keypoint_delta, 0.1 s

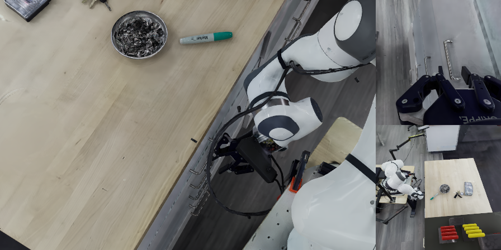R 84 1304 398, -69 69 -21, -66 -49 57, 44. Camera 1057, 0 93 37, 100 0 0

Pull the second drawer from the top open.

R503498495503501495497497500
